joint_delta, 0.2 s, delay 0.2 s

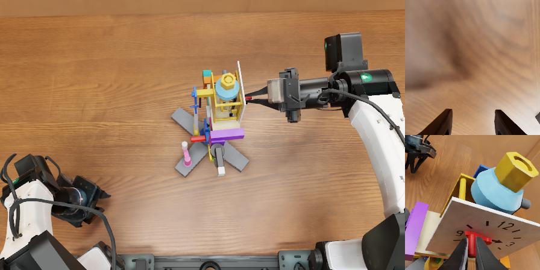R joints 3 91 79 -56 -67 -91, 322 -71 289, 10 93 -36, 90 7 43, 8. L joints 35 77 34 -56 23 -26, 159 278 51, 11 -40 -91, 87 -41 28, 36. Camera 21 36 913, 34 -1 -94, -2 -100 0

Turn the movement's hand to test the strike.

R501501498500499500523
